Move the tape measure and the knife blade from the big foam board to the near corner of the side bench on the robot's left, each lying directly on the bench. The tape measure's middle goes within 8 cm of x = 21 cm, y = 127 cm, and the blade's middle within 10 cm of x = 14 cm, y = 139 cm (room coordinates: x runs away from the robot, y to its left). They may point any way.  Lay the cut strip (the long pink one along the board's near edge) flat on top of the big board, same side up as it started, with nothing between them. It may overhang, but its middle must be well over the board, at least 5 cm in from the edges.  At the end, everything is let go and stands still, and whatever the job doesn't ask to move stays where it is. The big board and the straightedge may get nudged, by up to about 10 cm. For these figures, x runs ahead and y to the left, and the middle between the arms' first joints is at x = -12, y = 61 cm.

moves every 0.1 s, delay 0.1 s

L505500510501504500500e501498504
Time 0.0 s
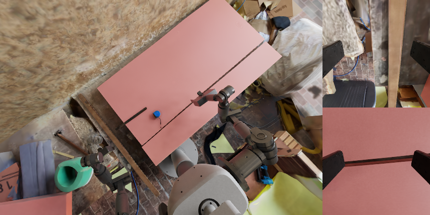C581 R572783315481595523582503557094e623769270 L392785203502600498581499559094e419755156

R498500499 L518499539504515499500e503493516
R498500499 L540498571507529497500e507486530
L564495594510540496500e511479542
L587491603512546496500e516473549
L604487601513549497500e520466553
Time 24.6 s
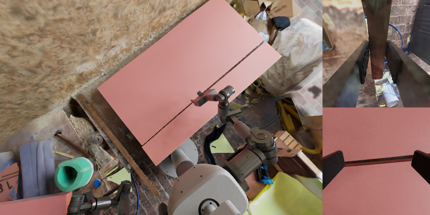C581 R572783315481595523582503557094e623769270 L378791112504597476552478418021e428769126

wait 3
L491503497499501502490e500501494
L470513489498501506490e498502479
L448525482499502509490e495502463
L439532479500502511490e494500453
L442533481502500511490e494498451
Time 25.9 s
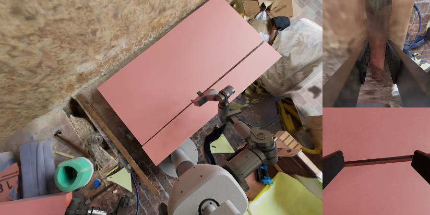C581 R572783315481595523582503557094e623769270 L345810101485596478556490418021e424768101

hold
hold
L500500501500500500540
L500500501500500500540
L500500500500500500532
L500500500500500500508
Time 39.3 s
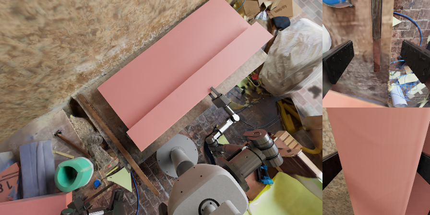C581 R602787333436500576500600500094e595772224 L357791110492600494556499417065e418765114

R544501450e527506472
R521501475e514502486
R503500495
hold
hold
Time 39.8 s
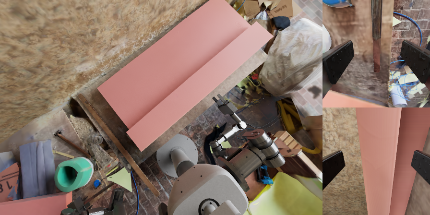C581 R614787319436500577500600500094e602773216 L357791110492600494556499417065e418765114

hold
hold
hold
hold
hold
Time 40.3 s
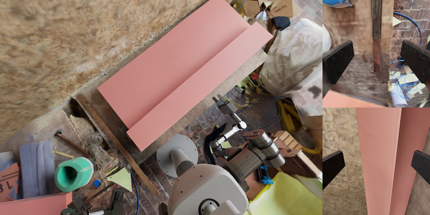C581 R614787319436500577500600500094e602773216 L357791110492600494556499417065e418765114

hold
hold
hold
hold
hold
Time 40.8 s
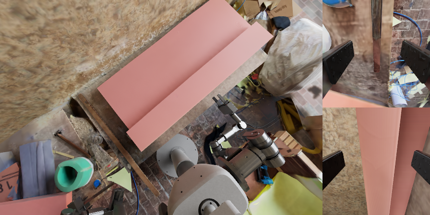C581 R614787319436500577500600500094e602773216 L357791110492600494556499417065e418765114

done
